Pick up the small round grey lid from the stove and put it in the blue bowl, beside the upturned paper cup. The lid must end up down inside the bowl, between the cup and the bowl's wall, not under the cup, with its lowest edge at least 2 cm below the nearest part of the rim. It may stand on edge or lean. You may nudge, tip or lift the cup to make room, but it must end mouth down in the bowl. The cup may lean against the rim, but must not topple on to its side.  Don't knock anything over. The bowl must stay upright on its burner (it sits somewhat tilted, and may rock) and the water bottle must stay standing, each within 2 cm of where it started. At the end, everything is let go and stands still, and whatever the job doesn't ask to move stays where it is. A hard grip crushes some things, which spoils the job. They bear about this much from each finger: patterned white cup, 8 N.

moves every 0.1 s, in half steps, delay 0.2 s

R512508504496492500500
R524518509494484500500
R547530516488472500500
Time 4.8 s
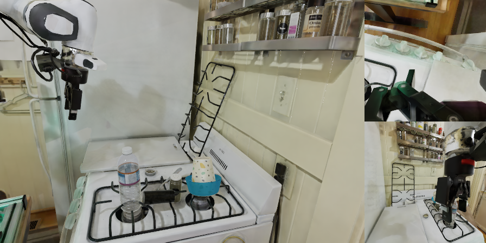C518 R410557419478598500445488583087e354465326

R565540526484462501500
R579548533480454503500
R586554539476450505500
R590556541476450505500
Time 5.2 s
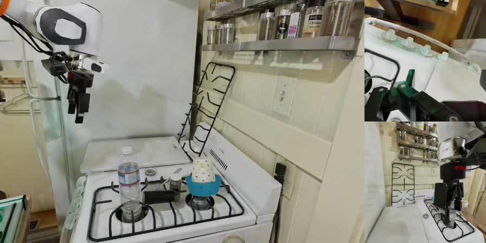C518 R415561419480598493435492575087e360463331

R592556542476448505500
R592554544476448505500
R592552542476448505500
R590550541476448507500
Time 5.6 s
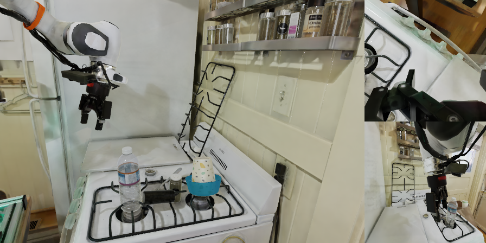C518 R427570423483596477418499558087e376461345

R590550539474448507500
R587548537474450507500
R587548537474450507500
R585546537474450507500
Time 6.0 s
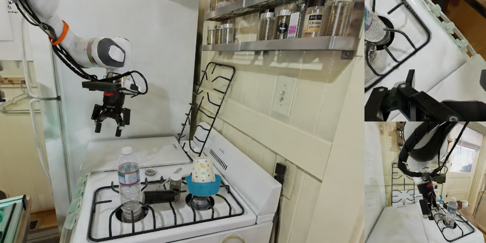C518 R439578427490592463406504534087e391463359

R585546537474450505500
R585546537474450505500
R583546537474450505500
R561532528480464505500
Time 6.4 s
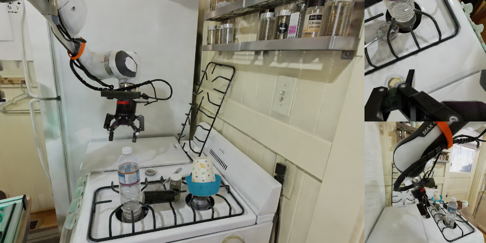C518 R451586431500588452401505509087e402470370

R555528526482468505500
R553520522484472503500
R553516518484472503500
R545512514486476501500
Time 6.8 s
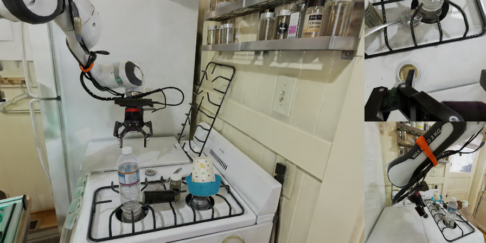C518 R460593435509583445401503489087e410476378

R539510513486480501500
R534508511488484500500
R530504509490486500500
R528504507490486500500
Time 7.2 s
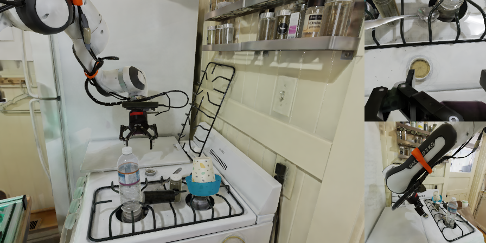C518 R466596437515580442403502478087e413480382

R526502505490488500500
R526502505490488500500
R524502505492488500500
R520500503492492500500
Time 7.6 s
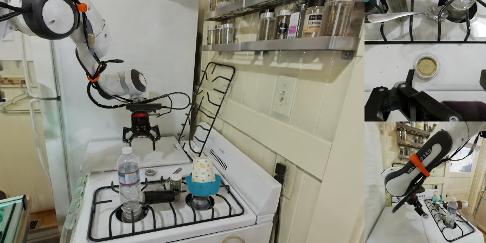C518 R468598438518579441404501472087e414483385

R516496501494494500500
R512494502494496498500
R510492500
R510490500
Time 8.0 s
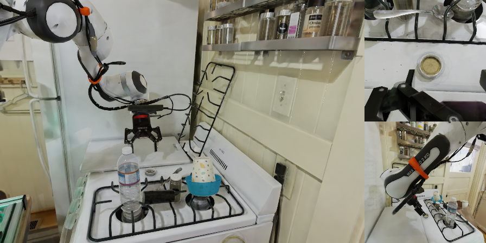C518 R470599439520578441405500468087e415484386

R508490500
R508492500
R506496500
hold
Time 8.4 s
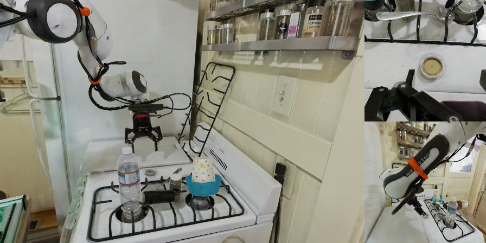C518 R471598439521577440405500468087e415484386

hold
hold
hold
hold
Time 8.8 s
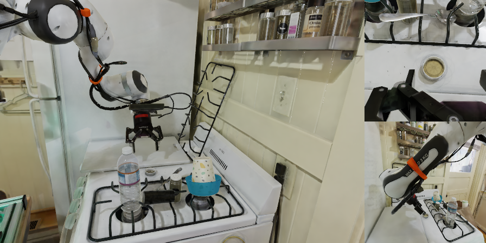C518 R471598439521576439405500467087e415485387

hold
R508516494
R516532489
R521550483
R521560483
R520560487
R514548491
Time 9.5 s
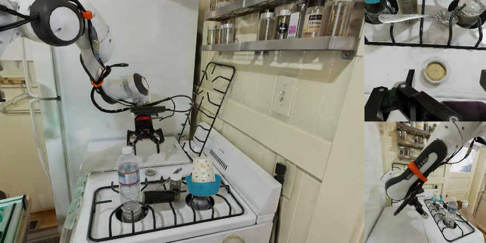C518 R473601437521575438405499467087e416486387

R510540494506502500500
R508532494508502500500
R506528496508502500500
R504526496506502500500
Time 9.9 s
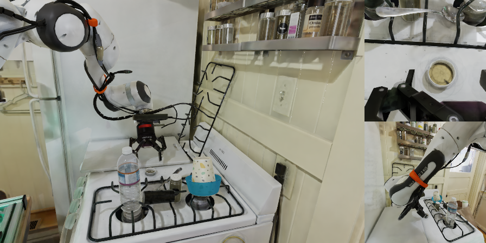C518 R475608435521575437406498467087e418489389

R502528494506502500500
R502528494506502498500
R502530494506502498500
R502526494506502498500
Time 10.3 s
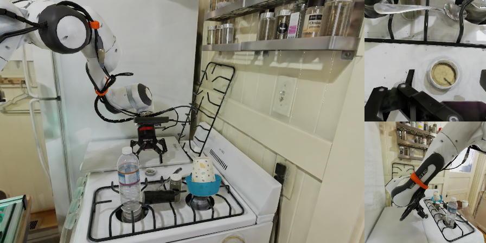C518 R476610434520575437406498467087e419490389

R500520496506502498500
R498514498508502498500
R498510498508502498500
R498510498508502498500
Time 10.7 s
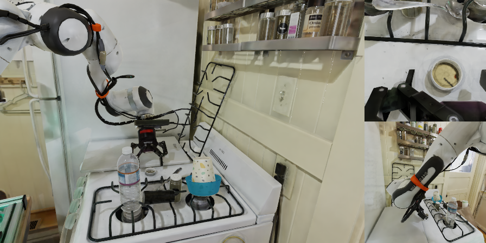C518 R477613434520575437406498467087e420491390

R498508496506502498500
R496506496506502498500
R496502496
R494496498
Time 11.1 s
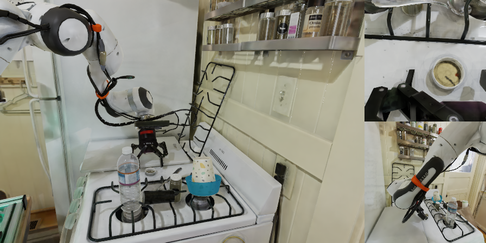C518 R477614434520576438406499467087e420491389

R494492498
R496492500
R498494500
hold
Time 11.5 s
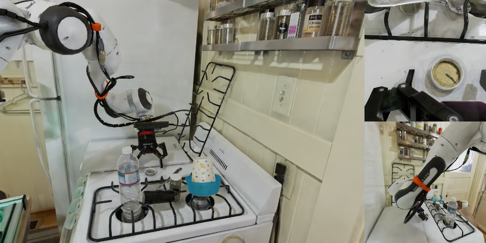C518 R476614434520577439405500468087e420490389

hold
hold
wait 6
R502504502500500500460
R502502502500500500460
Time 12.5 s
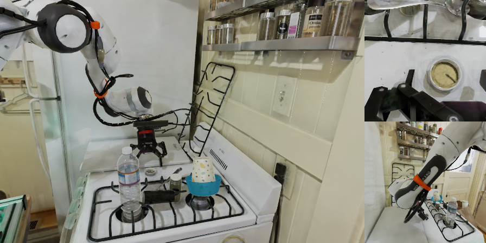C518 R476613433521577439405500468087e420489388

R502502502500500500460
R502502502500500500460
R500502502500500500460
R500502502498500500460
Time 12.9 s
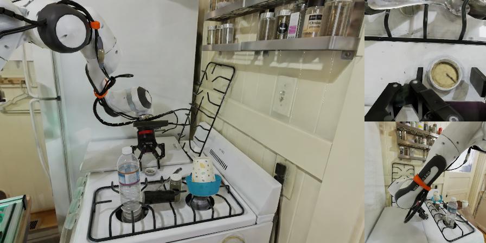C518 R476613434521577440405500468061e420489388

R500502502498500500460
R500502502498500500460
R500502502500500500460
R500502502500500500460
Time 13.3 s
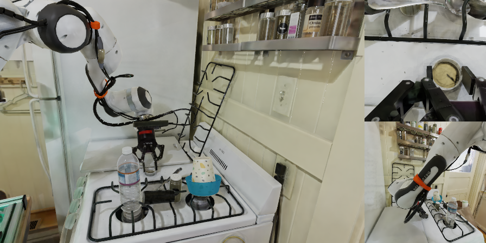C518 R476614434521577440405500468042e420489388

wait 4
R506480502
R512458504
R530422511510502504490
R543390512518502507490
R555362512531502513490
